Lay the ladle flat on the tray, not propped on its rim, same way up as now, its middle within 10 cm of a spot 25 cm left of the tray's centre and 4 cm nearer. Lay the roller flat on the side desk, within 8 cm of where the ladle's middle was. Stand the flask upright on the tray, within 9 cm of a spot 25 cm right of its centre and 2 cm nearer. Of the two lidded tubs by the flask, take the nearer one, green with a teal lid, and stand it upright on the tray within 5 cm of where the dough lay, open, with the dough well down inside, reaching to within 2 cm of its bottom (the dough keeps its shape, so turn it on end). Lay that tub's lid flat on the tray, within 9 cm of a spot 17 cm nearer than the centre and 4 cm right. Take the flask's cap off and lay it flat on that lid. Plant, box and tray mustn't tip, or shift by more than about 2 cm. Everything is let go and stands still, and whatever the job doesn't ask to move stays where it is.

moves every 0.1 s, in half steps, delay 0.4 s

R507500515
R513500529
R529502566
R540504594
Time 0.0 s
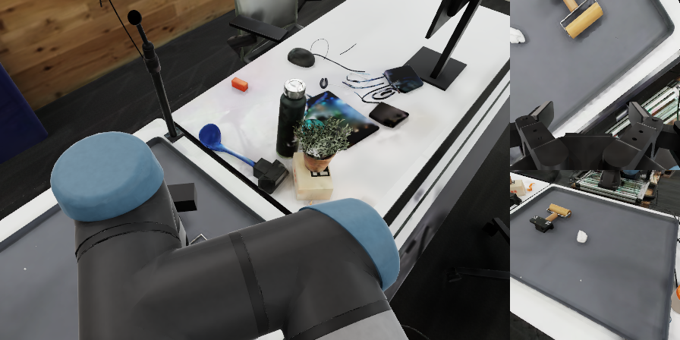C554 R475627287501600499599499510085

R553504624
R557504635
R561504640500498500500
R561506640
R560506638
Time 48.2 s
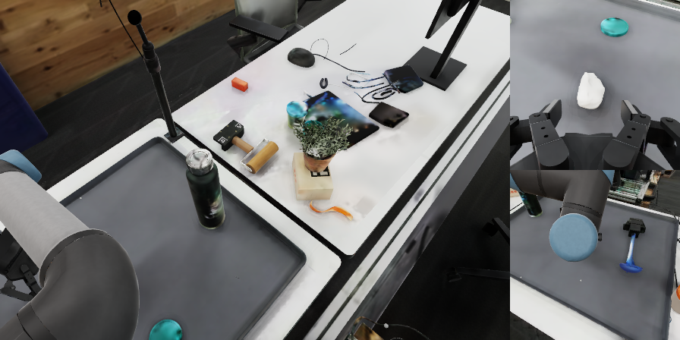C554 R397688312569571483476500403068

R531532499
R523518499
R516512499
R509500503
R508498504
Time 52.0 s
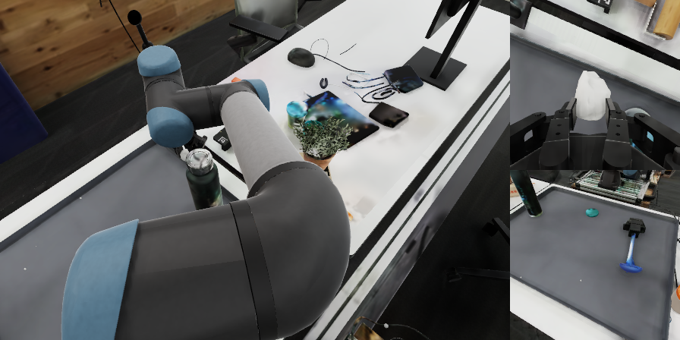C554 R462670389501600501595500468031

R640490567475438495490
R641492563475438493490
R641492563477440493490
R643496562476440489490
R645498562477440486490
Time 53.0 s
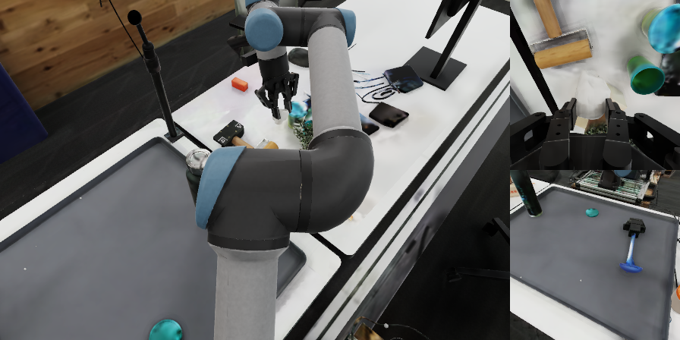C554 R530662421527592471575499566031

R533540511494488494490
R509528501
R503520501
R500510500
R500508500
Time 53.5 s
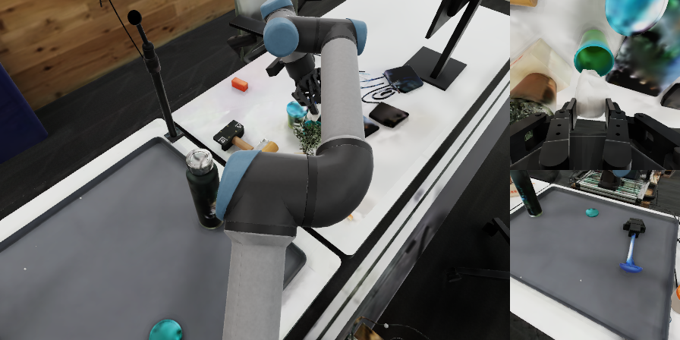C554 R550667427545584471555500584031

R498508501
R498508501
R498506501
R500504500
hold
hold
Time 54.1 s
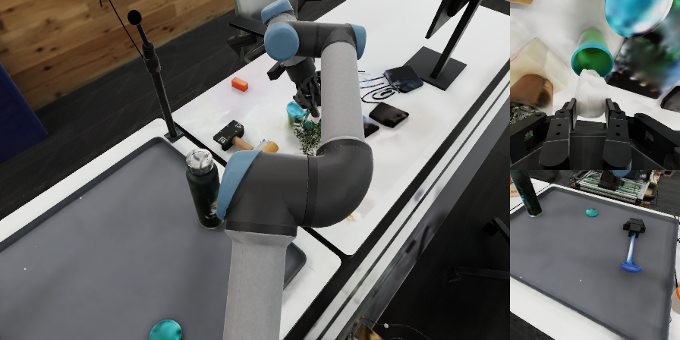C554 R550669428545584471554500584031

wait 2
R497508499
R497516499
R498528501
R496532501
R496538501
R496542499
R498534501
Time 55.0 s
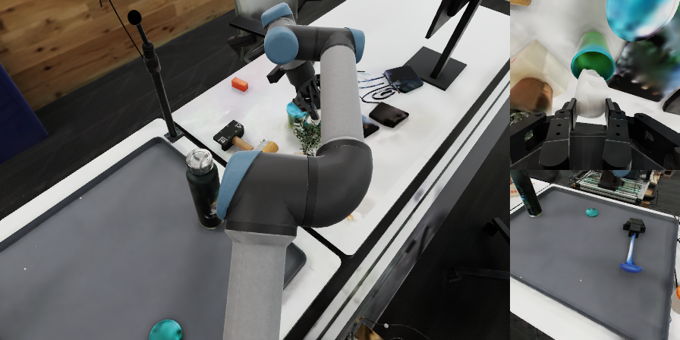C554 R550672427545584470554501584031

R497532499
R498522501
R497516499
R498508501
R497504499
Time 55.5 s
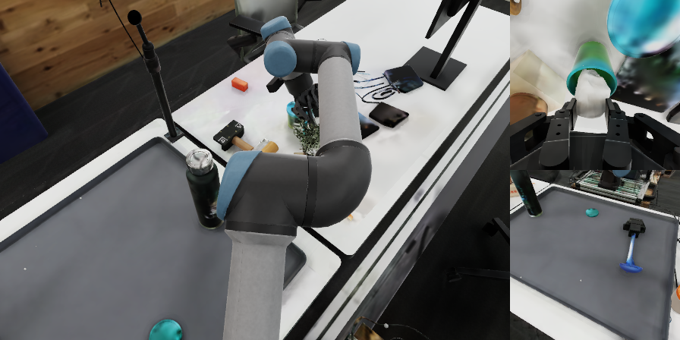C554 R550681428545584471554500584031

hold
hold
R498494501
R498494501
R498494501
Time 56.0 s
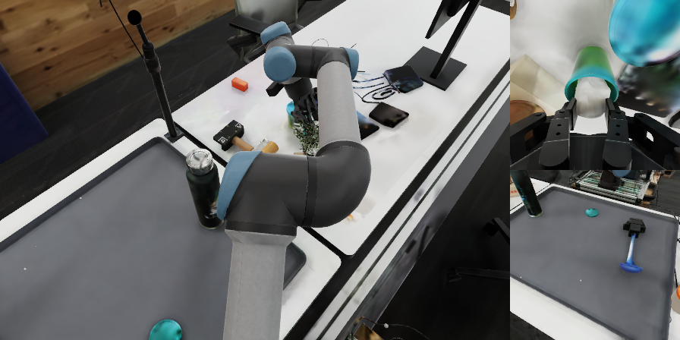C554 R550684427545584470554501584031

R498494501
R498494501
R498496501
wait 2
R501496502500500500514
R501496502500500500514
R500496500500500500514
R500500500500500500508
R500496500500500500540
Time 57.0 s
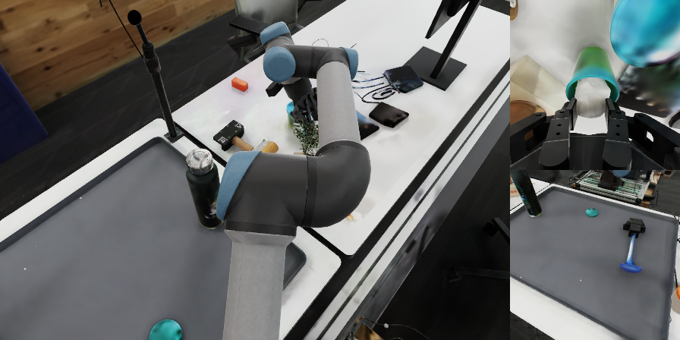C554 R550684427545584470554501584031

R500496500500500500540
R500498500500500500540
R500498500500500500527
R500498500500500500514
hold
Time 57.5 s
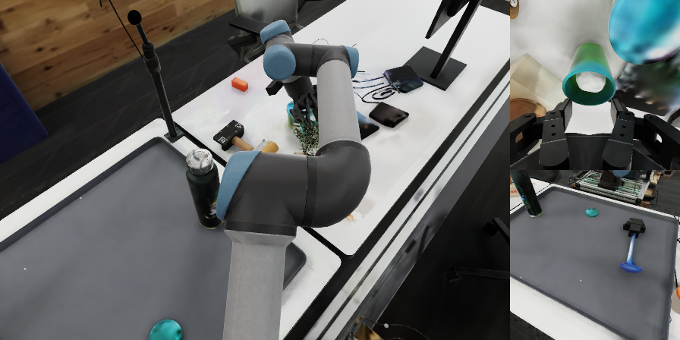C554 R550683428545584471554500584052

hold
hold
R498504501
R496510501
R496522499
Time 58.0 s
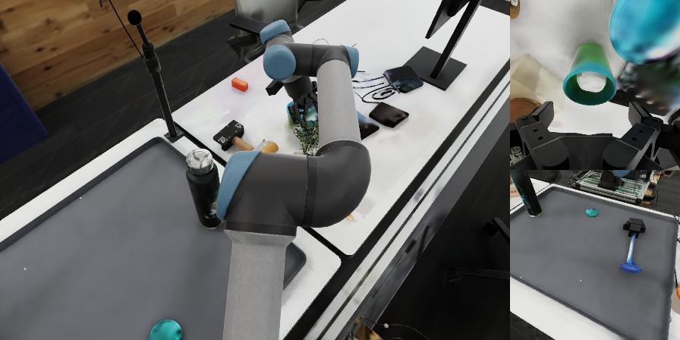C554 R550683427545584471554501584085

R495532497
R495538497
R496534499
R499530498
R499528496
R501522496
R501518496
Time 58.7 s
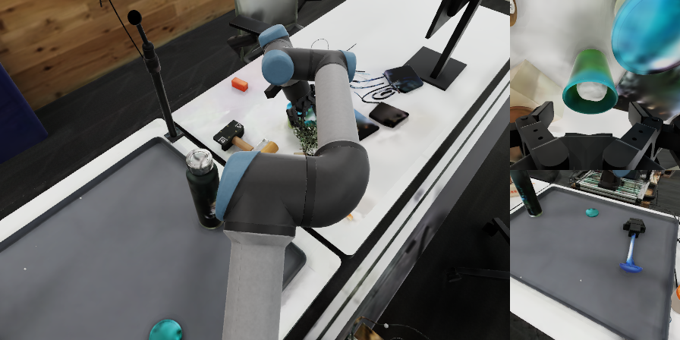C554 R549686428546584471554500584085

R501516496
R501514496
R501514497497500499460
R501514497497500499460
R499510498498500501460
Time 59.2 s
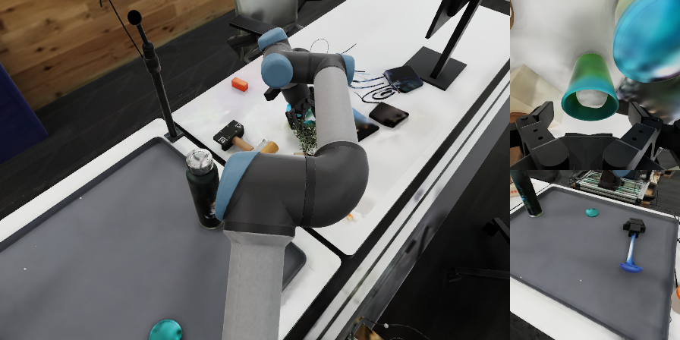C554 R549688428546584471554500584085

R499506498500500500460
R499506498500500500460
R499506498500500500460
R499506498498500501460
R500506500
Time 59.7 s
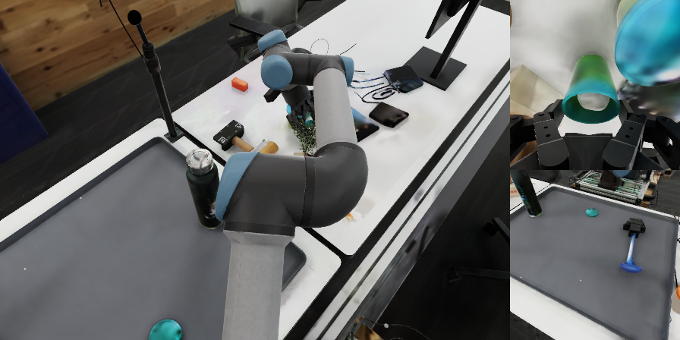C554 R549689428546584471554500584062

R500506500
R500506500
R501506497
R501506497
R499506498
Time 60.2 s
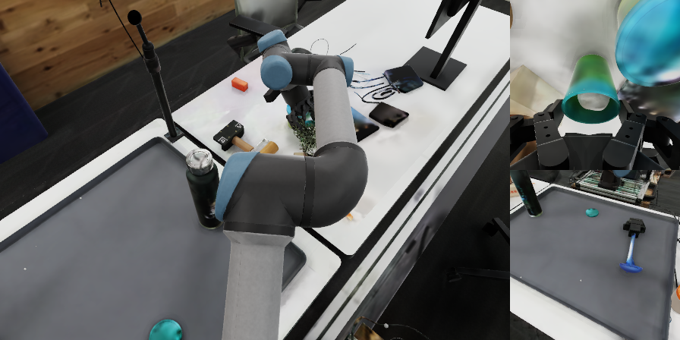C554 R549689428546584471554500584062

R499506498
R501506497
R501506497
R499506498
R499494498
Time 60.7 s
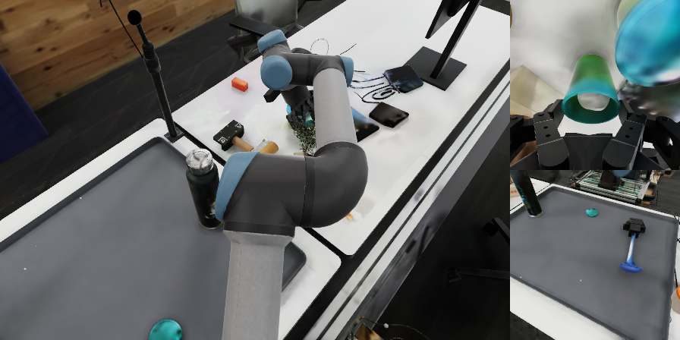C554 R549689428546584471553500584062

R499482498
R482456495500504500490
R467430494
R427414487502508499490
R402412480502508499490
R374426464502506499490
R367438451
R365452435503494501490
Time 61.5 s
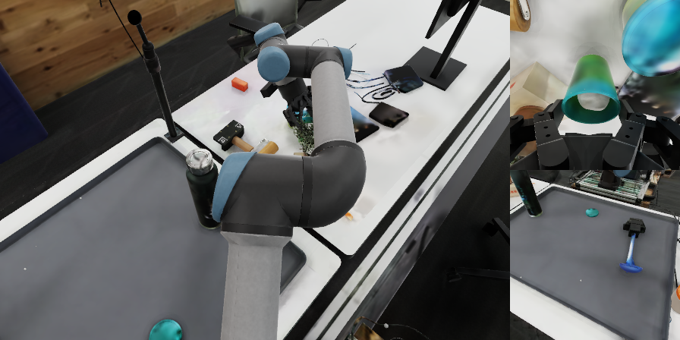C554 R545682426545584469555501583062

R368460426503492501490
R373472414503488501490
R376476411504486499490
R375482409504486499490
R373484410502488499490
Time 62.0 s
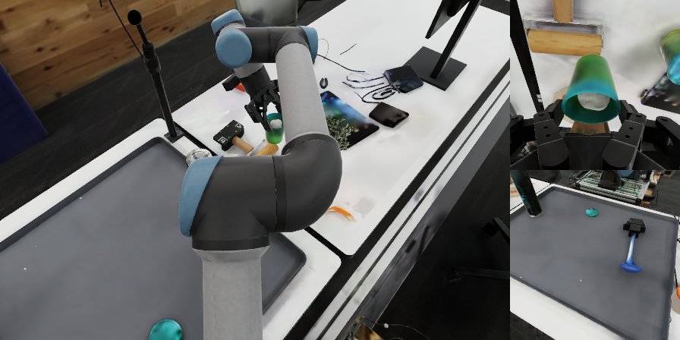C554 R516671415544584468556501583062

R371488415502492499490
R367490418502494499490
R368490420
R367492416
R375492407
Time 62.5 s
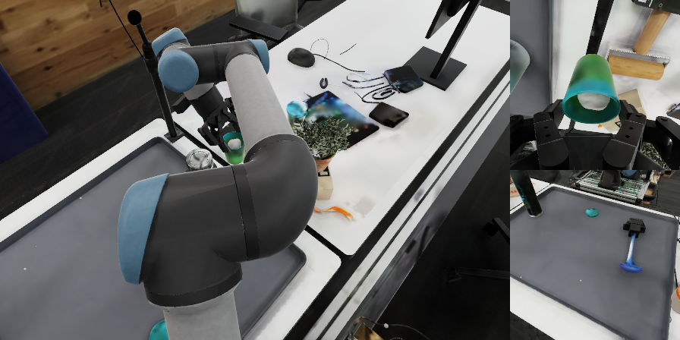C554 R487669395547584473548501588062

R381492401503502501490
R392492389
R397494385500504500490
R405494377500504500490
R410496373502506499490
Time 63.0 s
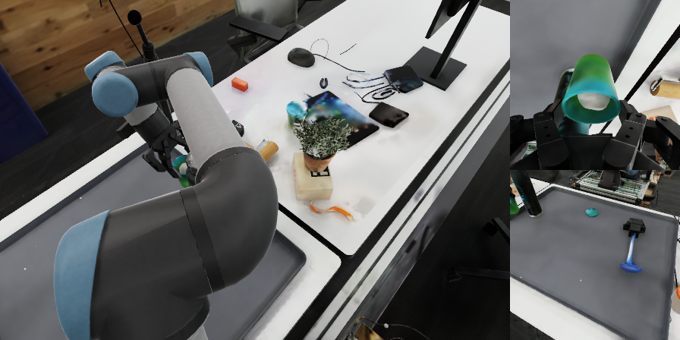C554 R455670372548584474547500588062

R415496369
R415500369502504499490
R418506371501504502490
R417512369501506502490
R425524379
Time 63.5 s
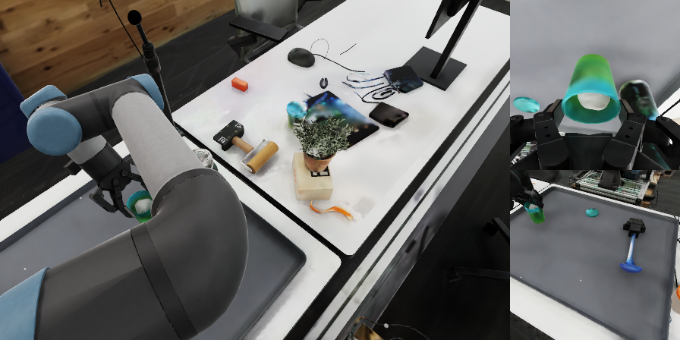C554 R435671347547584472550501587062

R431536387502504499490
R452544421
R466548444
R484544476
R492538488
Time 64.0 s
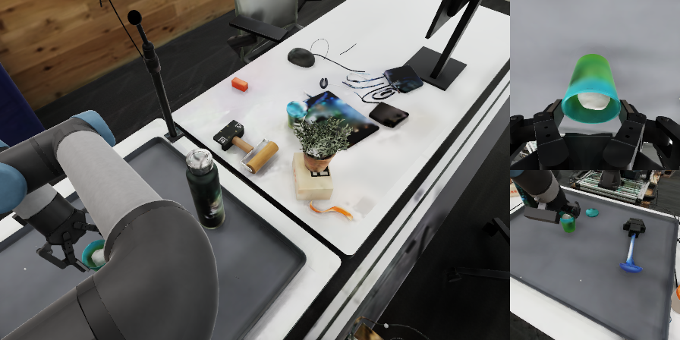C554 R417676318546584471553501585062

R500526500
R500518500
R500508500
hold
hold
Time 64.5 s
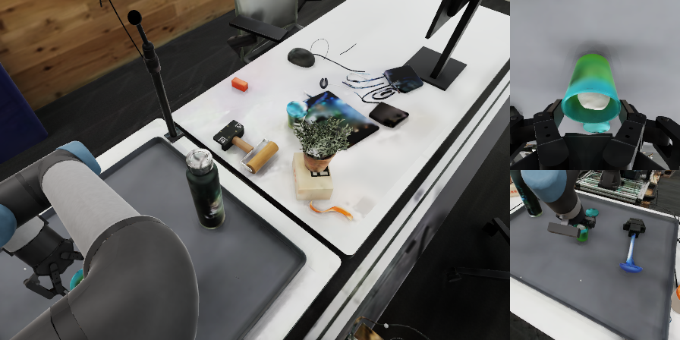C554 R411686308546584471554500584062

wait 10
R500502500500500500523
R500502500500500500523
R500502500500500500523
R500502500500500500518
hold
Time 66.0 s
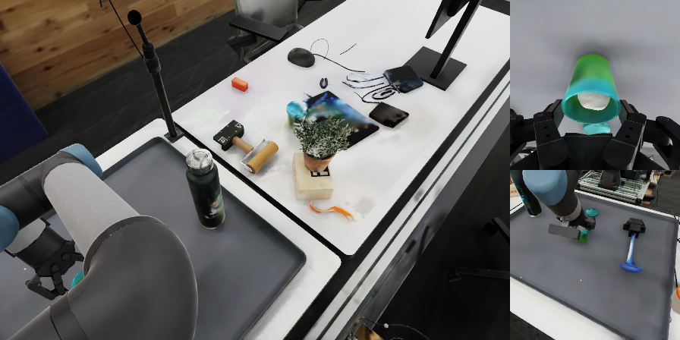C554 R411687308546584471554500584062

hold
hold
hold
R500486500
R501470502
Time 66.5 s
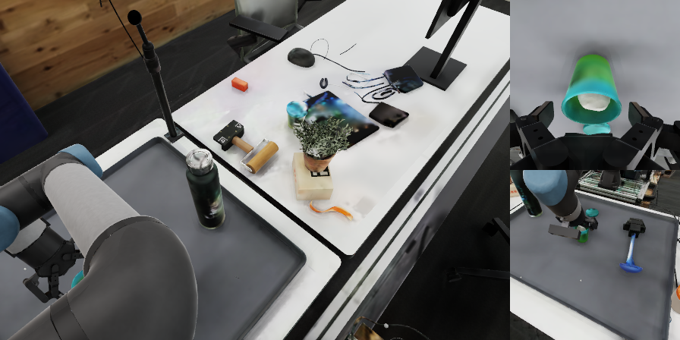C554 R411687308546584471554500584085

R509434510501500502500
R518404517504500505500
R539380536507500510500
R551376549510500513500
R568380565512500517500
R578386568512498519500
R588394573515498521500
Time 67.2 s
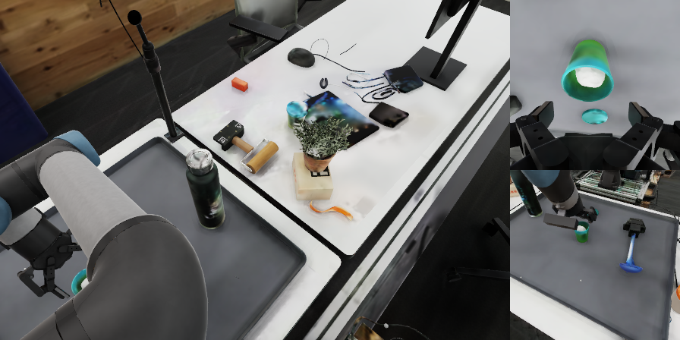C554 R413676310545585471554501584085

R588398575515498522500
R591402578515500522500
R593404578513500523500
R600412578515500522500
R602418579515500522500
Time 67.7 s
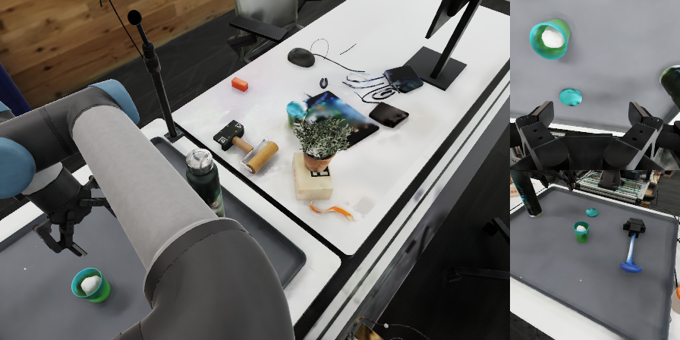C554 R429652324533592479553500585085

R607434580515502522500
R609444581515502522500
R607464575515502522500
R601474569515502521500
R574486548509502514500
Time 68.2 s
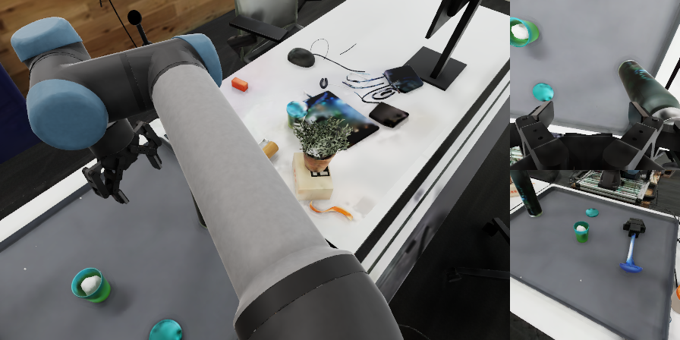C554 R451633342516598490552500585085

R552488534507502510500
R523492514
R513492507
R502492499
R502492499
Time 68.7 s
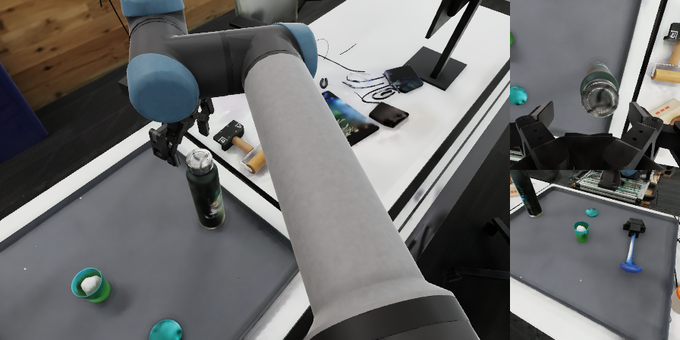C554 R472628357501600498553501585085

R502492499
R502492499
R502494499
R502496499
hold
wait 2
